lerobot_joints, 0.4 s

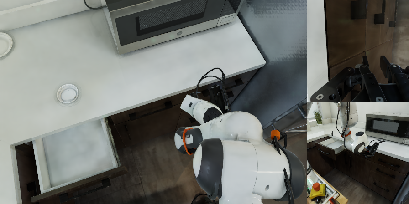R joints -28 34 4 -134 -16 199 -102, 576 -205 -83, 49 -11 -87, -87 -7 -48, 27. Camera 213 95 982, 37 -10 -92, -26 -96 0
{"j1.pos": -27.9, "j2.pos": 34.1, "j3.pos": 4.0, "j4.pos": -133.9, "j5.pos": -15.7, "j6.pos": 198.5, "j7.pos": -101.7, "grip.pos": 31}

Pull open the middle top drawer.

{"j1.pos": -32.8, "j2.pos": 30.6, "j3.pos": 11.9, "j4.pos": -140.7, "j5.pos": -19.8, "j6.pos": 201.8, "j7.pos": -98.3, "grip.pos": 31}
